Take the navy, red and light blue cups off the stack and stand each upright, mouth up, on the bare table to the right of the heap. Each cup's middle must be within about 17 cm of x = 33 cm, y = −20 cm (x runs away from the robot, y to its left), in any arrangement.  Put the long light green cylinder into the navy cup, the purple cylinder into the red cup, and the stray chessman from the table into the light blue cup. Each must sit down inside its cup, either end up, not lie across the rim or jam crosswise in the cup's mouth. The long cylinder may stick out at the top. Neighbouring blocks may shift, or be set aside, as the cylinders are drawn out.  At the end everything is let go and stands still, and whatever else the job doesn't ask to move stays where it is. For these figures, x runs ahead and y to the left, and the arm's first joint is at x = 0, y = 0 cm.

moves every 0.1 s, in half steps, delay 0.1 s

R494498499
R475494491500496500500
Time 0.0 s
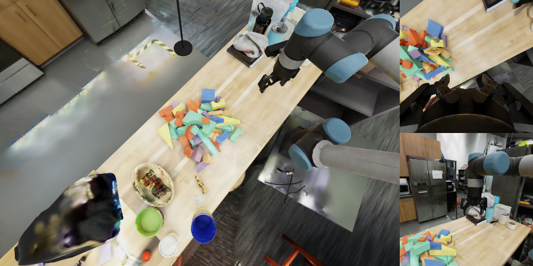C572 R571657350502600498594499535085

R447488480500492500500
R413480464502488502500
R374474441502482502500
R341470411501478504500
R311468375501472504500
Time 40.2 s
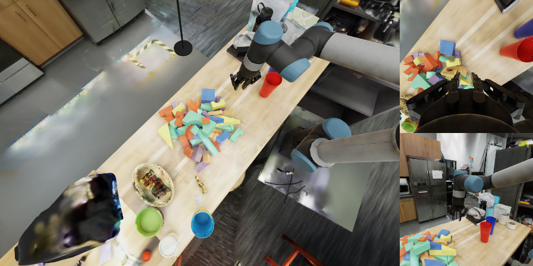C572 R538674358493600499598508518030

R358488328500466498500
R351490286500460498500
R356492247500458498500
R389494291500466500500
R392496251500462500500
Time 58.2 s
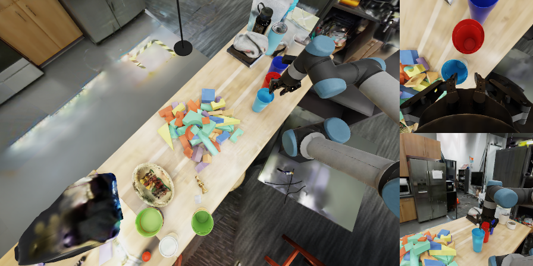C572 R590686363493600500599507491045

R416488558475476506500
R392496572468470507500
R367510586462466507500
R347530593458462507500
R329554593454460506500
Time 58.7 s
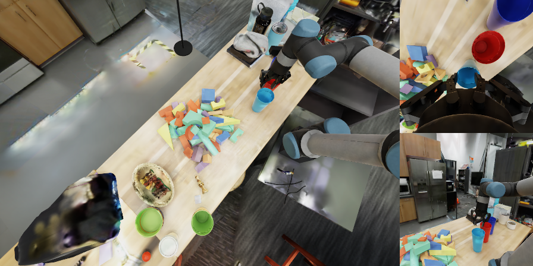C572 R575685373491598484599510504045

R320580588454460506500
R313604578454462506500
R318622563456464506500
R329634549459468505500
R348632532463472504500
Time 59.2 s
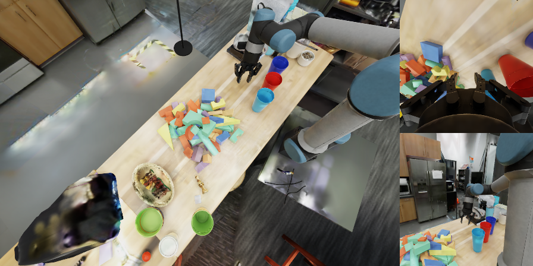C572 R551696384493592462597515519045

R375620518469478503500
R409594508477484502500
R440566504486490501500
R467540500492494501500
R484522499
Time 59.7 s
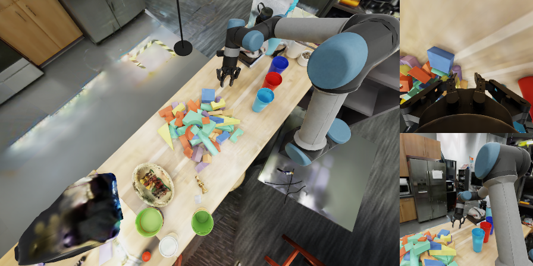C572 R533712388496585448594520527045

R492512499
R496508497
R498506498
R498504498
hold
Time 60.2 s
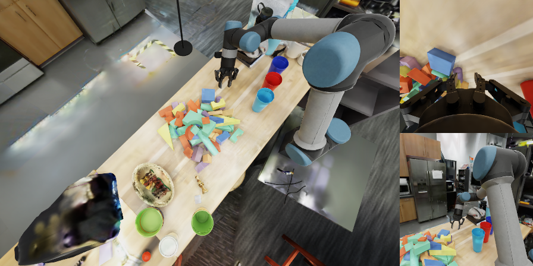C572 R532713388497585447594521528045

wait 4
R500510498
R499522494
R498532489
R499542486500498500500
R497546483
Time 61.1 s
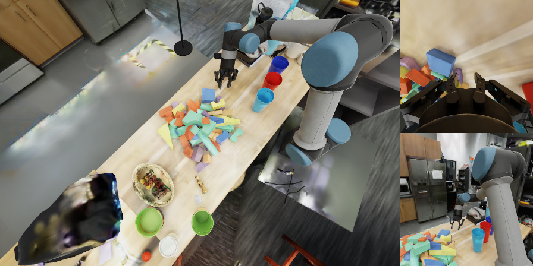C572 R532715387497585447594521528045

R497548483
R499542486
R488532486
R478522484
R468516484
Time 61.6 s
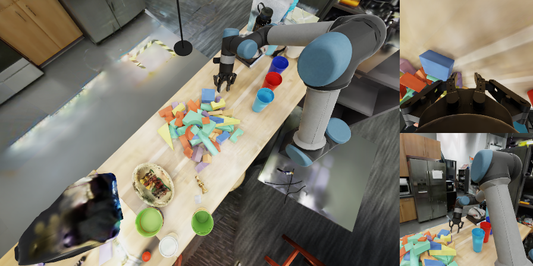C572 R531722385497585447593521529045

R460512483
R456508484
R456506484
R470506476
R483506471
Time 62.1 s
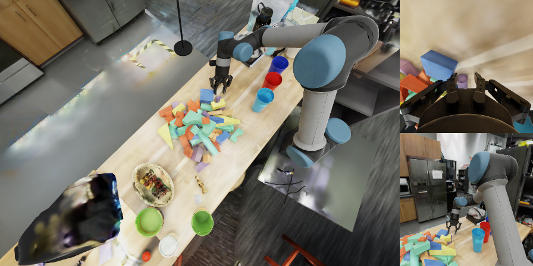C572 R525723382498585447594521529045

R496508463
R505508460
R506506467500500500460
R504502476500500500460
R502500486500500500460
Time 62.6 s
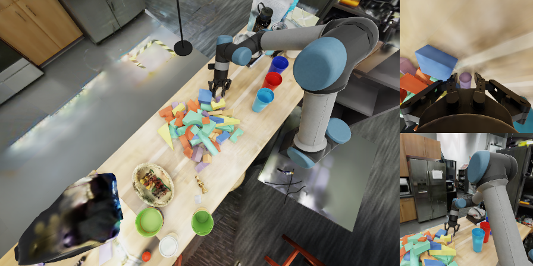C572 R525724377498585447594521529045

R501498492
R501498496500500500470
R503498496500500500473
R502498498500500500473
R502498498500500500473
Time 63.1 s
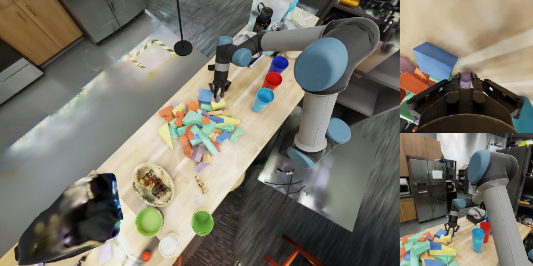C572 R525724377498585447594521529028

hold
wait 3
R498492512513500504490
R498484520525500509490
R497480526533500510490
R498474532541500511490
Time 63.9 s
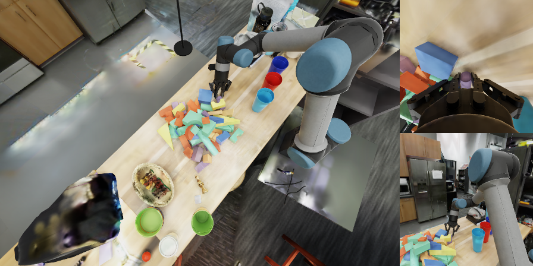C572 R525723377496587450593521530028

R498472534545500512490
R498472534543500512490
R498470536544500514490
R498470536546500514490
R498472534544500514490
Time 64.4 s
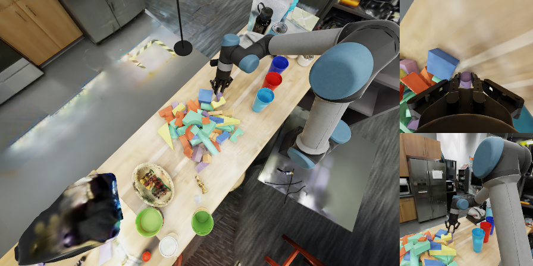C572 R524719383490596472592520535028

R498468532548500515490
R499464528552500515490
R500468522544500514490
R500464520546500514490
R500462520548500515490
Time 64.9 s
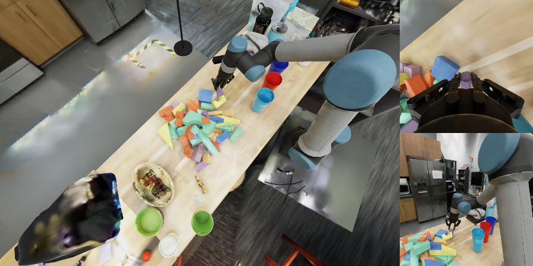C572 R524714387482598496590518539028

R501468516543500512490
R501464516546500514490
R501462518548500515490
R499466516542500514490
R500462514541500511490
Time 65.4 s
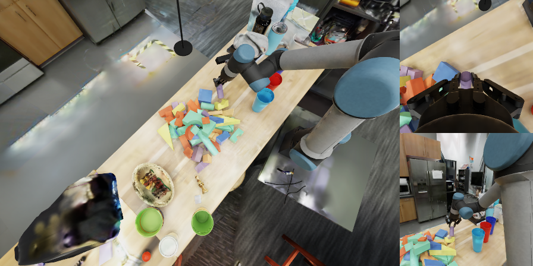C572 R524709390475595520589514543028

R500460510537500511490
R501456508537500511490
R501460506531500510490
R501470506523500506490
R501482504513500504490
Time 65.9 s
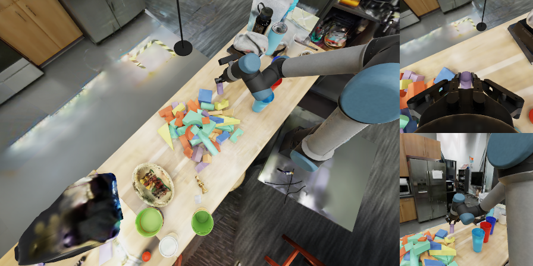C572 R524703391470589535588511546028

R500490502508500501490
R500496502
hold
hold
hold
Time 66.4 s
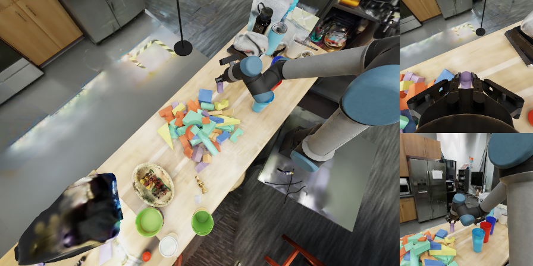C572 R524701392469587539588510546028

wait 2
R510498502500506500490
R533484510498518498490
R572462519499538494490
R617436527500560490490
R665410530502580486490
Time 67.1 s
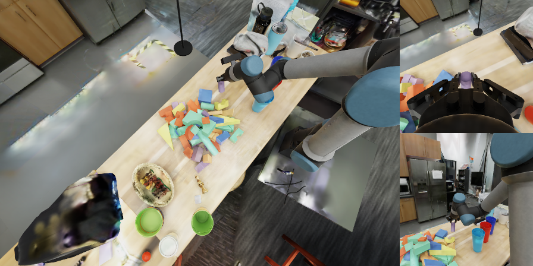C572 R529699393474587542592509538028

R707390527505598485490
R739372516511610484490
R694398508510586488490
R706392496516590489490
R710388483521588487490
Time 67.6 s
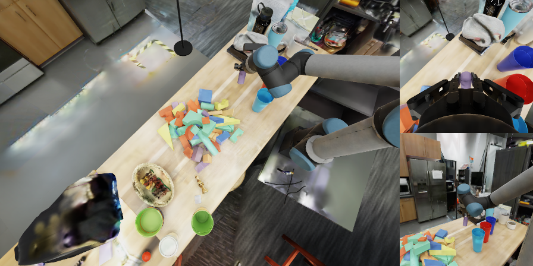C572 R559683396504586551600501490028

R719382470525590486490
R714384461527588487490
R688398458526576488490
R644422465522558490490
R596450474515538495490
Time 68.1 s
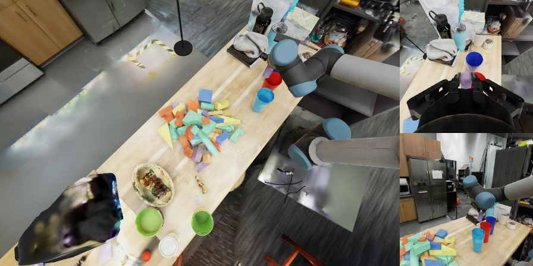C572 R589666392532578553586499449028

R558472484509522496490
R530486491504512499490
R515494497
R509498497
R504500499
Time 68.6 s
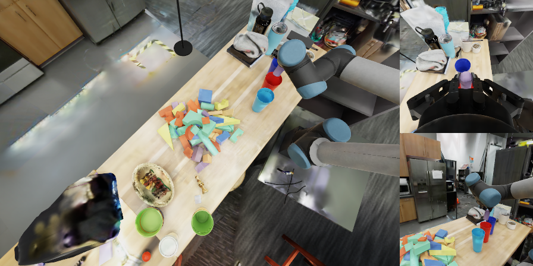C572 R595662390538575553581500442028

hold
hold
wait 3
R500512500
R500524500
R500536500
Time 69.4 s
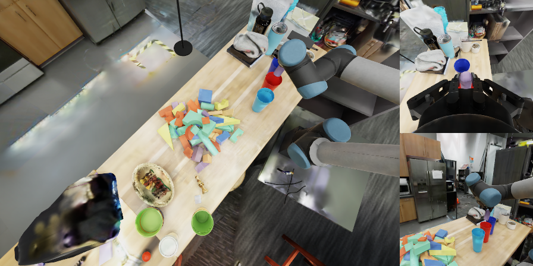C572 R596663390539576553581500441028

R500544502
R498548502
R498544502
R498544500
R498546500
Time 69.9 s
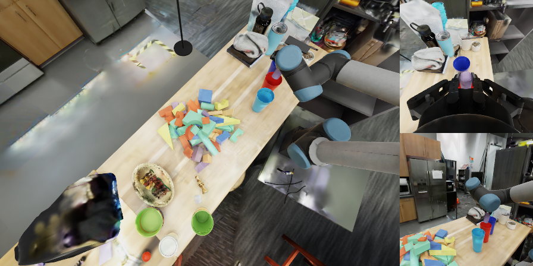C572 R596669390539575553581500441028

R498548500
R498548500
R498550500
R498550500
R498550500
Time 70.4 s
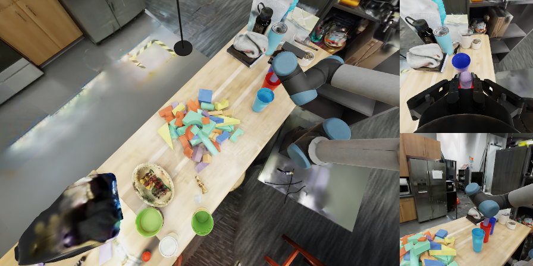C572 R596676390539576553581500441028

R498540500
R498542500
R498542500
R498546502
R498548502
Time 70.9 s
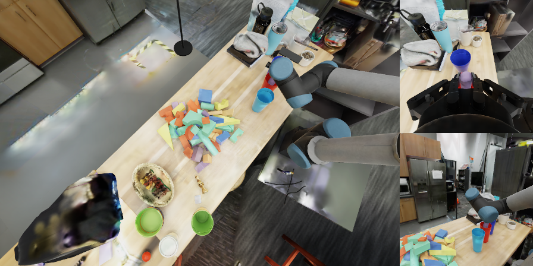C572 R596683390539576553581500441028

R498550500
R498550500
R498550500
R498540500
R498536500
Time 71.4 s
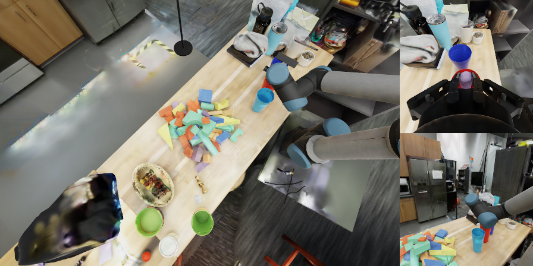C572 R596689390539576553581500441028

R498534500
R498526500500498500514
R498518500500498500512
R498510500500498500512
R498506500500500500512
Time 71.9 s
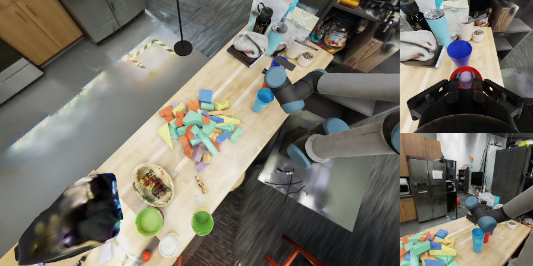C572 R596694390539575553581500441033

R498504500500500500506
hold
hold
hold
hold
